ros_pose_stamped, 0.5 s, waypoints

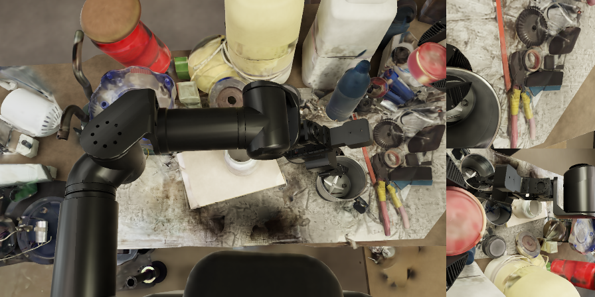R 446 -317 339, -4 68 -73, 100 7 1, 75. L 337 -231 69, -8 -59 -80, -100 4 6, 12. Camera 145 6 868, 29 6 -95, -1 -100 -7
right_pose: {position: {x: 0.4457, y: -0.3165, z: 0.3390}, orientation: {x: -0.633, y: -0.681, z: -0.256, w: 0.264}}
right_gripper: {position: 0.0745}
left_pose: {position: {x: 0.3374, y: -0.2308, z: 0.0692}, orientation: {x: 0.665, y: -0.678, z: 0.194, w: 0.246}}
left_gripper: {position: 0.0124}

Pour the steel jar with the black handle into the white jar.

right_pose: {position: {x: 0.4458, y: -0.3167, z: 0.3390}, orientation: {x: -0.633, y: -0.681, z: -0.257, w: 0.264}}
right_gripper: {position: 0.0334}
left_pose: {position: {x: 0.3385, y: -0.2286, z: 0.0836}, orientation: {x: 0.667, y: -0.677, z: 0.193, w: 0.244}}
left_gripper: {position: 0.0000}
